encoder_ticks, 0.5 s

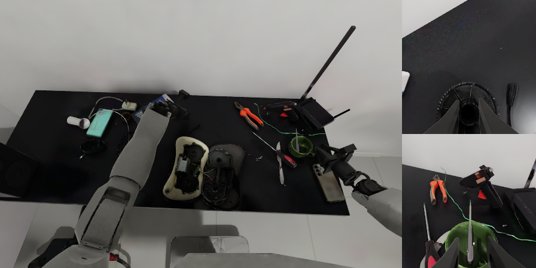R joints 12 -65 33 89 -56 25 2, 489 -424 161, 90 33 -29, 34 -94 0, 27. L joints 22 13 -21 -59 -6 32 32, 712 142 86, 50 -38 -78, -62 -79 -1, 20. Torso joints -65. Base. Camera 161 61 893, 47 0 -88, 0 -100 0
2184,1310,2427,3065,1408,2333,2075,27,2301,2200,1812,1376,1979,2409,2414,20,-65,0,0,2048

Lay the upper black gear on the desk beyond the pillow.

2184,1310,2427,3065,1408,2333,2075,28,2330,2172,1808,1504,1980,2321,2401,0,-65,0,0,2048
